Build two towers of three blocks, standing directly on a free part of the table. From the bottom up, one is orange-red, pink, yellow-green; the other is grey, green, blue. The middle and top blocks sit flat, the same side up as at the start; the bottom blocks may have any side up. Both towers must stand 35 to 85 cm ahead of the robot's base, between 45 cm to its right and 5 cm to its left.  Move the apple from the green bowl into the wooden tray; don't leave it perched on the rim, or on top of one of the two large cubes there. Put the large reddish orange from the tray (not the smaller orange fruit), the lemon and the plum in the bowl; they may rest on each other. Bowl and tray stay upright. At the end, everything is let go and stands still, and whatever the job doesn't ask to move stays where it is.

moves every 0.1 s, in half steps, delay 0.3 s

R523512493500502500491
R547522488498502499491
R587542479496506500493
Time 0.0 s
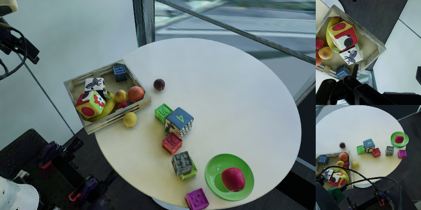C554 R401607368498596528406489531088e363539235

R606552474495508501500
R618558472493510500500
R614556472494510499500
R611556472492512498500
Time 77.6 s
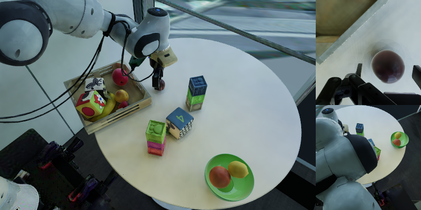C554 R501683410500600499521501598078e424560337

R502506504502500501460
R502502504502500501460
R502502504502500501460
R500502504500500500460
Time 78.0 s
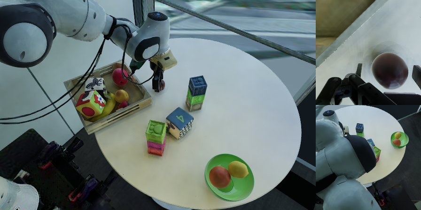C554 R501686410500600499521500598077e425561338

R500502504500500500460
R501504503500500500460
R502504501500500500460
R500502500
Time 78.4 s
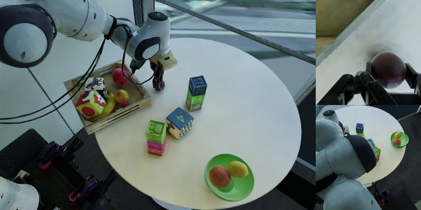C554 R501686411500600500521500598054e425561338

R500502500
R500502500
R500502500
R500476500
R500452500500502500490
R507406483499510497490
R514380464498516496490
R524386435497520494490
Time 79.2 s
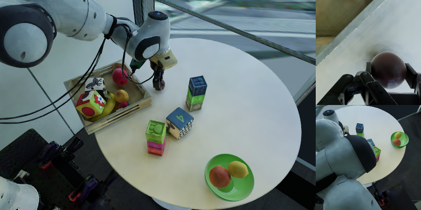C554 R501684411500600500521500598054e424560337

R531404419495522493490
R544432401495524493490
R546442395495526493490
R550456388495528493490
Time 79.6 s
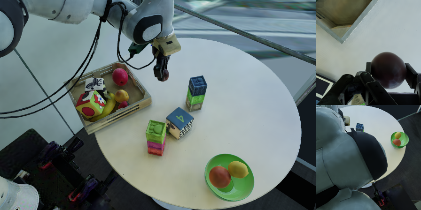C554 R506662403504600499533499594054e420549330

R549466385493530491490
R551478386493530491490
R553486385493530491490
R553492385493532491490
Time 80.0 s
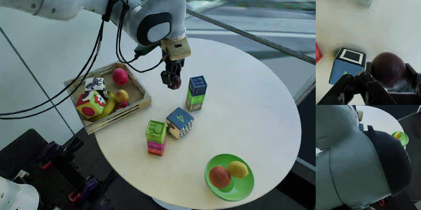C554 R517651380508600495552500585054e418541322

R553496385493532491490
R552500384492530493490
R553506385491530495490
R556512385490530494490
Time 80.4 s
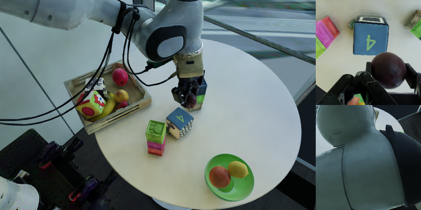C554 R529649356512598488571500570054e419539317

R556512389490530494490
R553516390491528495490
R556518389493526496490
R556524389493526496490
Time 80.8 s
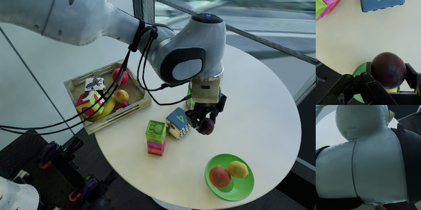C554 R540651331513597479585500552054e425541316

R556528392492524498490
R550534402494520499490
R546534409496516500490
R530528441498510499490
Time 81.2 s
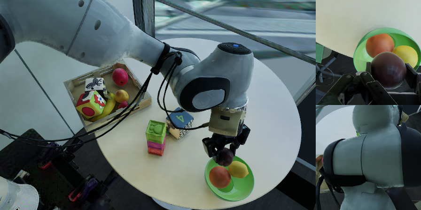C554 R552656307511595470594500534054e433548316

R518524469
R505512496
hold
R501494498
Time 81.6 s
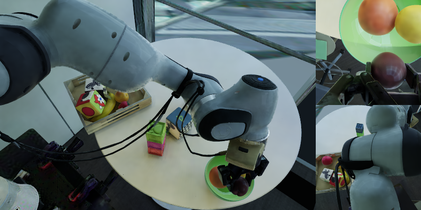C554 R560664290508594467597500525054e443556314

R498494499
R498496499
hold
hold
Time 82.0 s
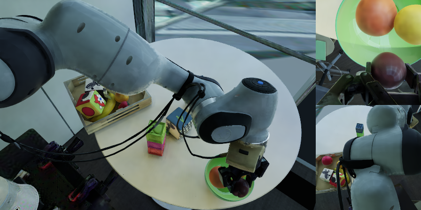C554 R561665290508594467597500525054e443557314

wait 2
R499514497
R500530496
R502540497
R504540498
R503530499
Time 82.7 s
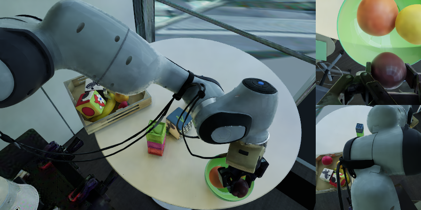C554 R560666290508594467597500524054e444558314

R503528499
R503526499
R504524500
R504514500
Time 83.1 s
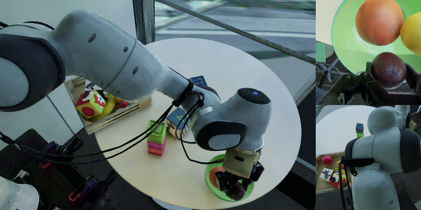C554 R560673289508594467597500525054e446561315

R504510500
R502508501500502500514
R502510501500502500510
R502508501500502500510
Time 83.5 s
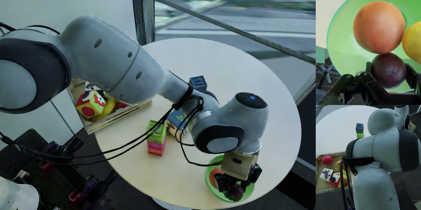C554 R560677289508594467597500525054e447563315

R503504499
R503500499
hold
hold
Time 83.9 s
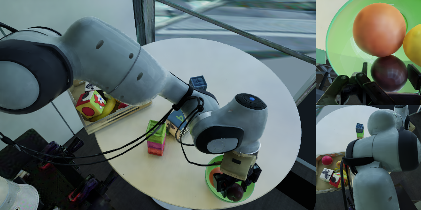C554 R560678290508594467597500524064e447563315

R500480507
R498458515
R492424521503500502500
R490406522507500504500
R492394509524500507500
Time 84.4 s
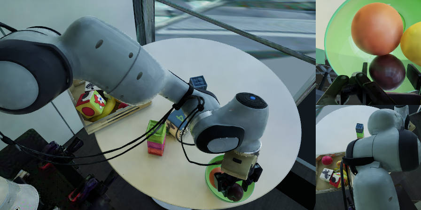C554 R561676290508594467597500524064e446562315

R496388500538500511500
R501398491541498510500
R502412492534498509500
R502456504518500506500
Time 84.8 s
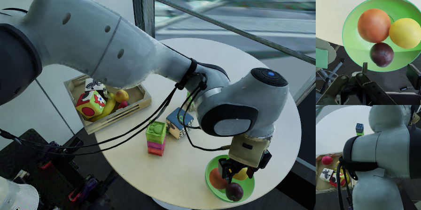C554 R559656295505598479597500523064e442553310

R503480502507500504500
hold
hold
hold
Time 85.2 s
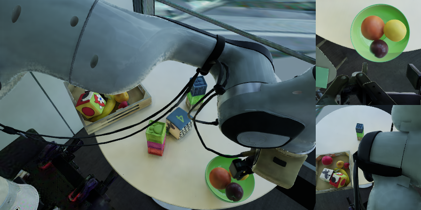C554 R560640293500600499597500524064e441547300

hold
hold
hold
hold
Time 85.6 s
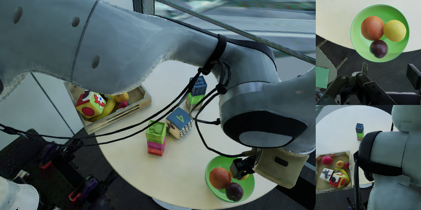C554 R560639293500600499597500524064e441548300

hold
hold
hold
hold
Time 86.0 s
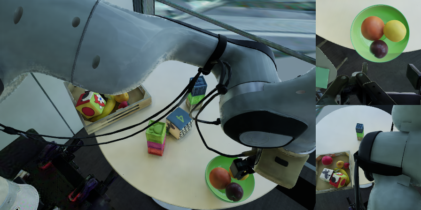C554 R560639293500600499597501524064e441548300

hold
hold
hold
hold
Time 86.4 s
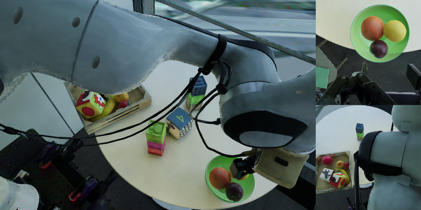C554 R560639293500600499597501524064e441548300

hold
hold
hold
hold
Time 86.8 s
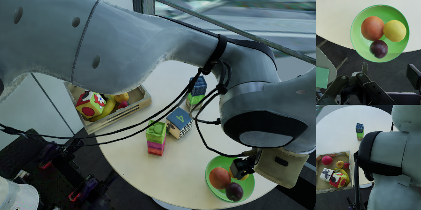C554 R560639293500600499597501524064e441548300

done
